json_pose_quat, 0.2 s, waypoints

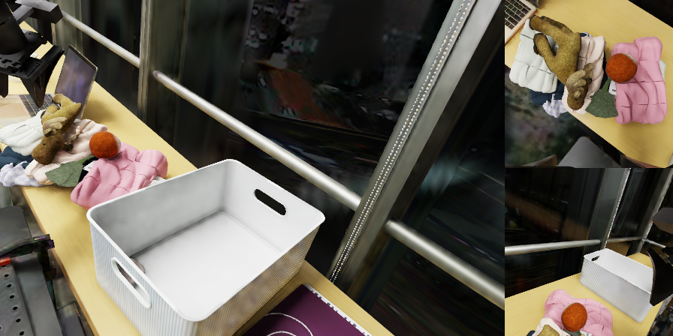R 347 325 270, 36 33 -87, 68 -73 0, 73. Camera 310 -412 551, 59 64 -48, 79 -57 21
{"arm": {"position": [0.347, 0.325, 0.270], "rotation": [0.092, -0.901, -0.354, -0.234], "gripper": 0.073}}

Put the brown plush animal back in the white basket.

{"arm": {"position": [0.348, 0.328, 0.265], "rotation": [0.091, -0.901, -0.353, -0.235], "gripper": 0.074}}
